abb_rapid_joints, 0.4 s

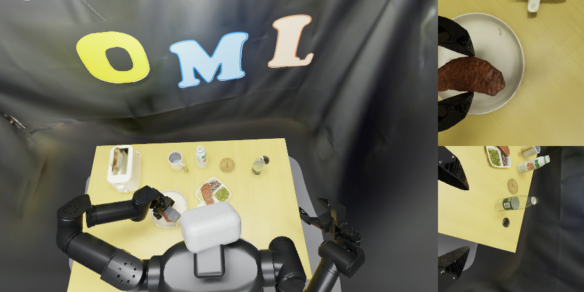R joints 31 -7 -60 -140 -2 44 79, 270 -442 247, 77 31 -56, 37 -93 -1, 92. L joints -91 64 -129 -127 -14 26 -56, 312 249 64, 0 1 -100, -73 68 0, 63. Camera -26 -30 1389, 47 -2 -88, -5 -100 -1
T_ROB_R: MoveAbsJ [30.7,-6.8,-60.4,-139.9,-1.9,43.8,78.5], vmax, fine, tool0;
T_ROB_R: g_MoveTo 92.4;
T_ROB_L: MoveAbsJ [-91.0,64.3,-128.8,-126.8,-14.2,26.4,-56.0], vmax, fine, tool0;
T_ROB_L: g_MoveTo 63.0;

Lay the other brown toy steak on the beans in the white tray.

T_ROB_L: MoveAbsJ [-84.5,44.2,-115.3,-110.2,-16.9,13.7,-64.9], vmax, fine, tool0;
T_ROB_L: g_MoveTo 47.9;
